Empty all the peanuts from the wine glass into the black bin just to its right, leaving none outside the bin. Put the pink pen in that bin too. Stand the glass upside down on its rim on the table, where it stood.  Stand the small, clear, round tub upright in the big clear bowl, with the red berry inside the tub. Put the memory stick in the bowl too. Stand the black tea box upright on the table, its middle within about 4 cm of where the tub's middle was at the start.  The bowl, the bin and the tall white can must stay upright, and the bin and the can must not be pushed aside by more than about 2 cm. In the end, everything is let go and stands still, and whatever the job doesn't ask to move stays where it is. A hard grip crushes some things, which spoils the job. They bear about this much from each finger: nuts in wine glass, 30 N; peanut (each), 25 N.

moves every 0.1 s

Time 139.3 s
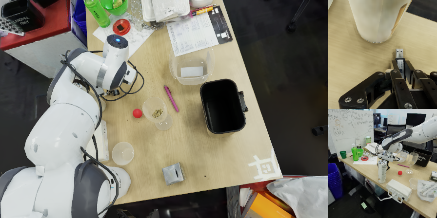C571 R398706336454588487457490590017e427596235

R500500500500500500484
R500500499500500500484
R502494500
R504488500
R509477502499503499490
R514466503498505499490
R528454504496512496490
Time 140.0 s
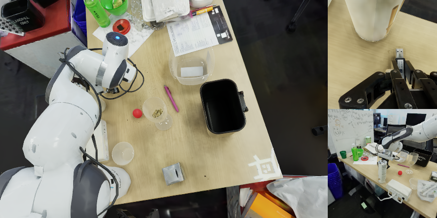C571 R399702338454588490459489590017e428594235

R539446503494519494490
R553447501491529492490
R561450500490537491490
R567458499490543491490
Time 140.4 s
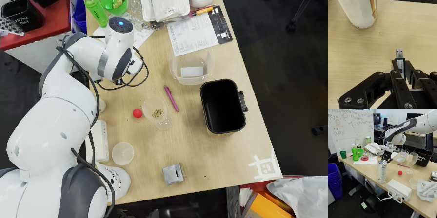C571 R414689343459591497484496599017e430584234

R569464498490545491490
R571469497490546491490
R571471497491547490490
R572472498492547489490
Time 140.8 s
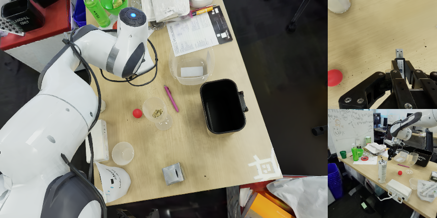C571 R436681346470595506528503596017e433576232

R573473499494546489490
R573473500495545488490
R573474500497545488490
R574476500498545488490
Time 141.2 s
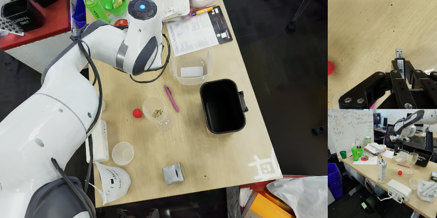C571 R459675348486598513566500575017e433573231

R575477501500545488490
R576480502502545488490
R577483504505546487490
R573492504507545487490
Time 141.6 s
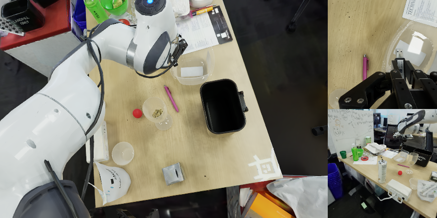C571 R481669349504598517591489539017e433573231

R568500505509543487490
R557511504509537489490
R548518504509532491490
R534525504507522494490
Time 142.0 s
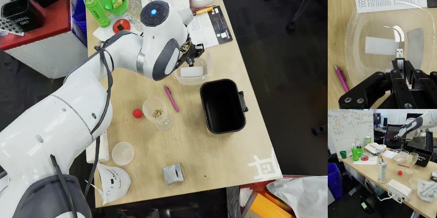C571 R497673349521596521597478504017e433578232

R525529505505515496490
R518540506504509497490
R515549508503506498490e508551506
R514548508503505499490e511553505
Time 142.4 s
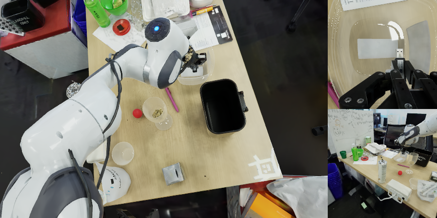C571 R500686349525595520597475496017e433588234

R514544509503504500490
R512533510503503499490
R512523510503503500490
R512509509503503500490
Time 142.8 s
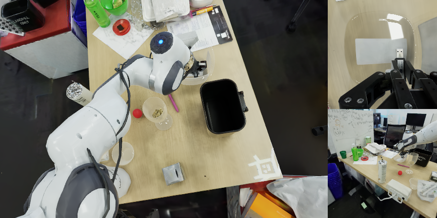C571 R501699349526594520596474496016e435599235

R511500508503503501490
R510494507503503501490
R509492505502503501490
R509493503502503501490
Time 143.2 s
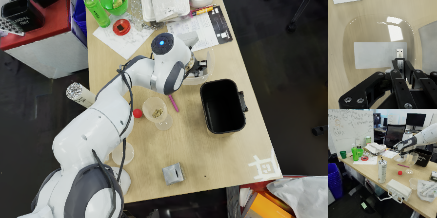C571 R501700351527594522596473496016e437602234

R509494502501503501490
R508496501501503501490
R505498500
hold
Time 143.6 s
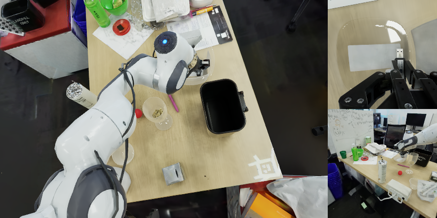C571 R504698351527594522596474493016e438602234

hold
R498500499
hold
hold
hold
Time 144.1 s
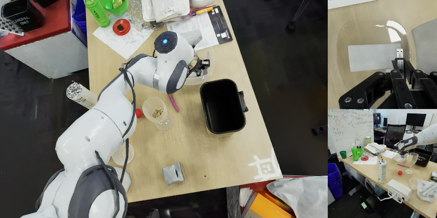C571 R504698351526594522596474493016e438603234

R499499499500500500514
R499499499500500500511
R499499499499500500511
hold
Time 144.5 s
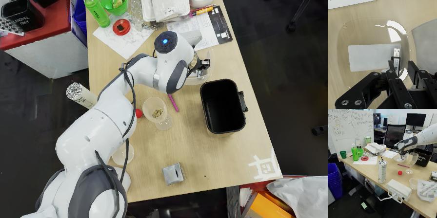C571 R504699351526594522596475493027e438603234

R499491498
R498483498
R497468497
R495456494
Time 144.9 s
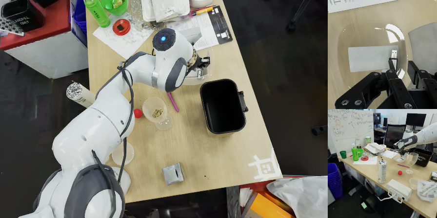C571 R504694352528593523596473493027e437600234

R493443490
R491435486e470440498
R484439480496496503500e467438495
R478447475495492503500
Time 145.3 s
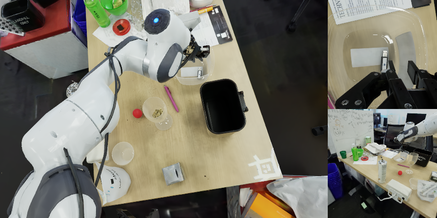C571 R502676353528593523596473493027e431588234

R465463466491484503500
R455476458489478503500
R442489449486470503500
R432498443485464504500
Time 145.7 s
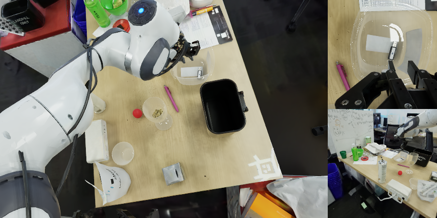C571 R491668347523595520595474516027e422575232

R424505438484461504513
R421509436485459504514
R421512435487459504524
R423515435489458504514
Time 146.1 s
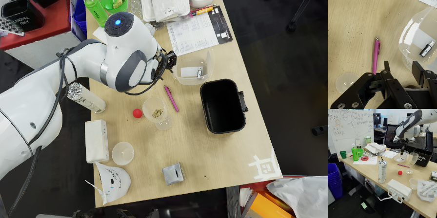C571 R469672334513598512583482553045e414562226

R427519435491457504522
R430521435493456505514
R435524436494456505513
R440525437495456506506
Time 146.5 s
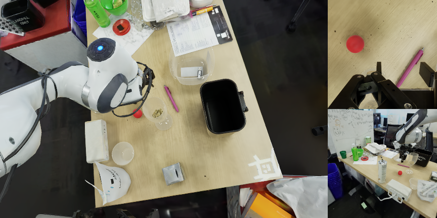C571 R448681319504600507556492583066e410554221

R450528446497462505500
R459531455498468505500
R473529470500477504500
R483525481501485503500
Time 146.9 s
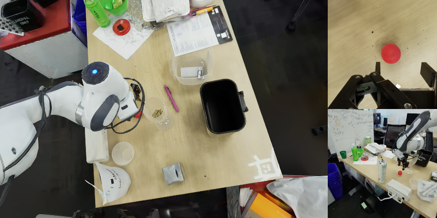C571 R436691308498600504531497595067e410551219

R492515490501491502500
R496508495502494501500
R497504498502495501500
R496502498502496501500
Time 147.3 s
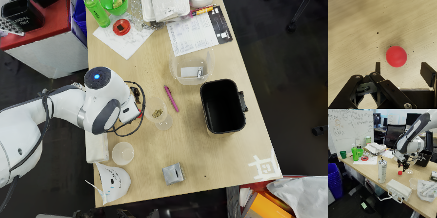C571 R436693307497600503528498596067e411552220

R496502498502496501500
R496502498502496501500
R497501497501497501500
R498500497
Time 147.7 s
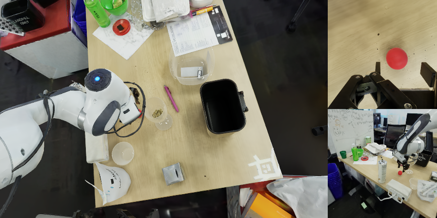C571 R435694306497600504525496597067e411552220

R499498498
R499497499
R499497499
R499497499
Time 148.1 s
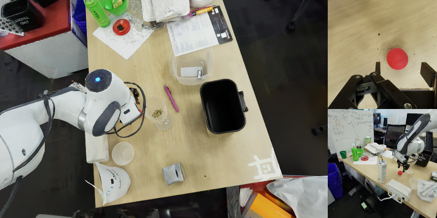C571 R435694306496600505525496597067e412551220

R499497499
R500498499
hold
hold
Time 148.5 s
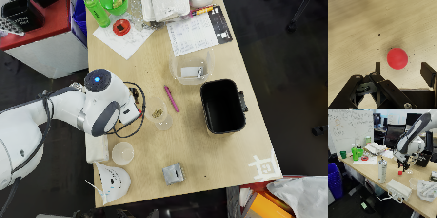C571 R435694306496600505525496597067e412551219

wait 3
R500509500
R499517501
R499526501
R500532504
R501533506
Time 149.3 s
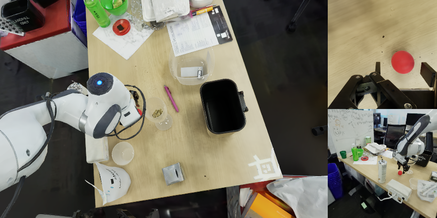C571 R434698304495600504525498597067e412553221

R502532508
R502524510
R502516512
R502511512
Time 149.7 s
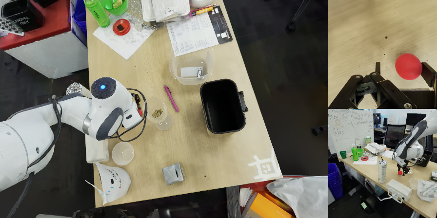C571 R434703304496600503525498597067e412556223

R502508512
R502508511
R502508510
R502509508501500499460
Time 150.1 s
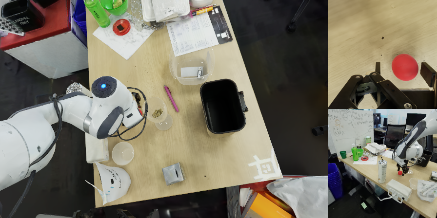C571 R434703305496600504525497597065e412557223

R501508506501500499460
R501506504500500499460
R500502502500500499460
R500499501500500500460
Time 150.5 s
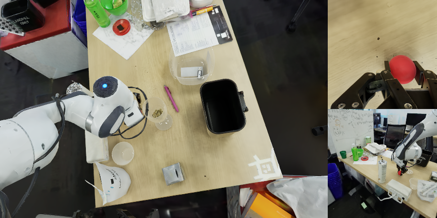C571 R434705307496600505525496597040e412559224

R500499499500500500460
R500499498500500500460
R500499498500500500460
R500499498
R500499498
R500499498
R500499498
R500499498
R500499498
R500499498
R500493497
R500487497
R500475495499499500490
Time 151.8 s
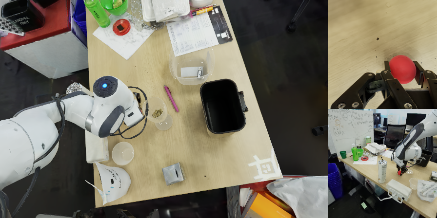C571 R434705307496600505525496597040e412558224

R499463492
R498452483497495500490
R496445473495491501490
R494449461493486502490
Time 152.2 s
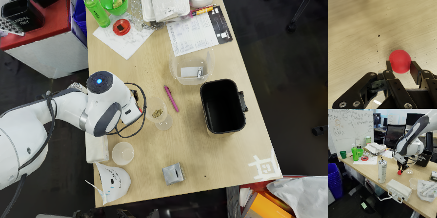C571 R434695306496600505520496598032e412552220

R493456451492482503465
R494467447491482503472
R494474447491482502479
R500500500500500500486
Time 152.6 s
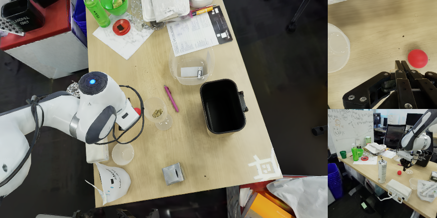C571 R432687295492600498504502600002e414543213

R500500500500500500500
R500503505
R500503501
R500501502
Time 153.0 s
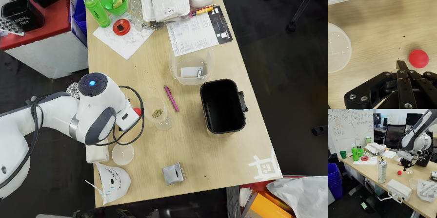C571 R432687295492600499505501600000e414542213

R500501502
R500501502
R501490503
R501480503
R501471504500501498514
R502464503499502498510
R502470504499506496540
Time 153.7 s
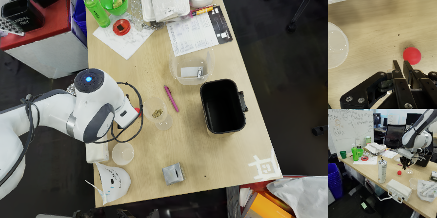C571 R433682298493600501505500600013e414541211

R501479506499508494538
R500498511499509494540
R500514515500508494540
R503530522501506495534
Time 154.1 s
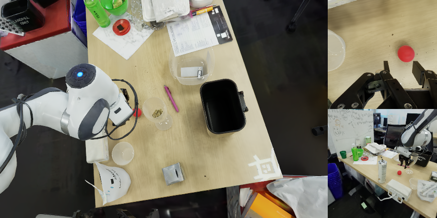C571 R432681301496600502511498599048e412541211

R506543528503505495524
R505543525503504496514
R502539521502503497500
R501525515501503499500
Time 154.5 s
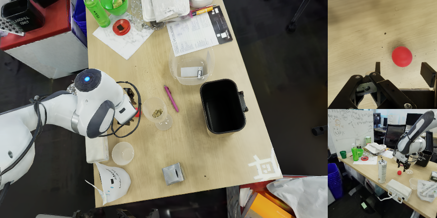C571 R433692305501600504512496599067e410549218

R500512513
R500502510501503500500
R500498509
R499498507
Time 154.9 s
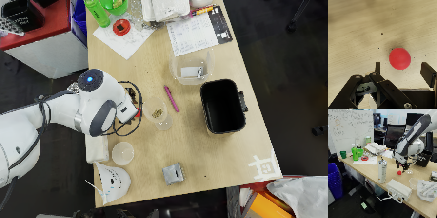C571 R434694307501600504513496599067e410552219

R499498505
R499499504
R500500502
hold
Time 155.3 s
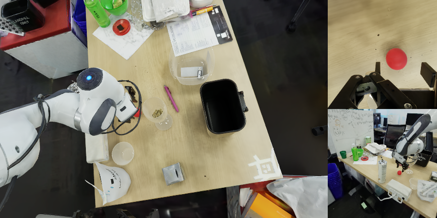C571 R433694308501600505515495599067e410552220

hold
hold
hold
hold
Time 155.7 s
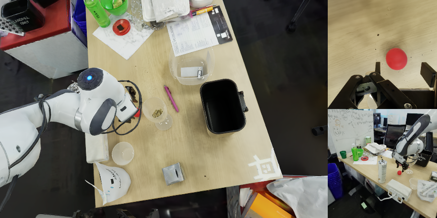C571 R434694308501600505515495599067e410552220

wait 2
R500508499
R500516499
R500524499
R501529501
R502528504
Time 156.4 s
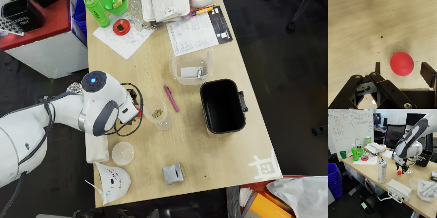C571 R433700307501600503515497599067e411555222

R502525506
R501516506
R501508506
R500502505503499501500
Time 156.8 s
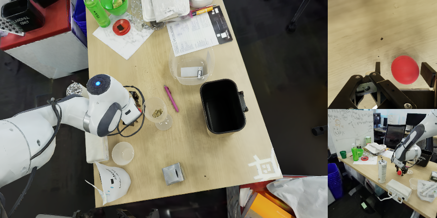C571 R433705307501600503515497599067e411559224

R500500505503499501500
R500499504
R501499502
R501500501501498500460
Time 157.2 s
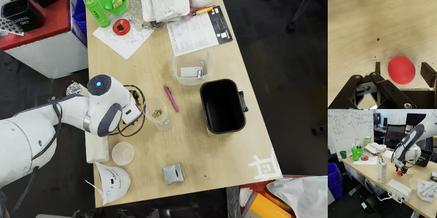C571 R433705308500600505515495599066e411559225

R500501499500499500460
R500501499500499500460
R500501499500500500460
R500501499500500500460
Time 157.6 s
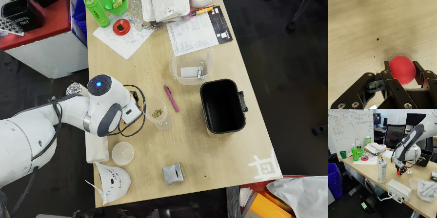C571 R433705308500600505514495599041e411559225

R500501498500500500460
R500501498500500500460
R500501498500500500460
R500501498
R500501498
R500501498
R500501498
R500501498
R500501498
R500501498
R500495498
R500489497
R500478495499499500490
R500466493
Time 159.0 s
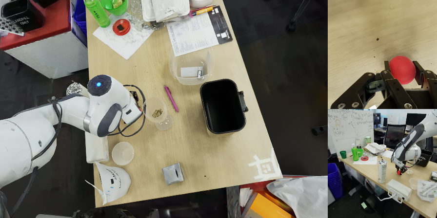C571 R433704309500600506514495599041e411558224

R499452485498495499490
R498442476496491499490
R496444462494485499490
R494450452492481499490
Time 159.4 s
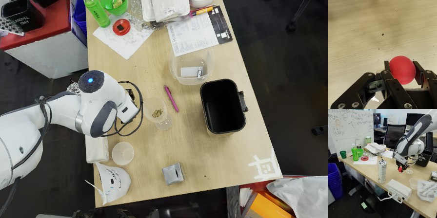C571 R433693305500600504505496600041e412550219

R495461448491481500490
R496469449490483500490
R497476454491486501490
R497480458492489502490
